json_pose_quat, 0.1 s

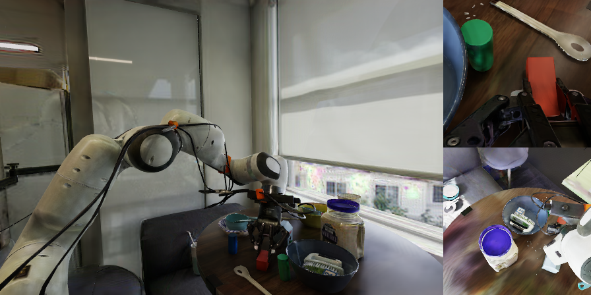R 543 -39 22, -50 -40 -77, -63 77 0, 29. Camera 156 -548 397, 44 90 -6, 90 -44 -2
{"arm": {"position": [0.543, -0.039, 0.022], "rotation": [0.321, 0.316, -0.886, 0.112], "gripper": 0.029}}

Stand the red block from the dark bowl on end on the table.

{"arm": {"position": [0.543, -0.038, 0.029], "rotation": [0.309, 0.316, -0.891, 0.107], "gripper": 0.000}}
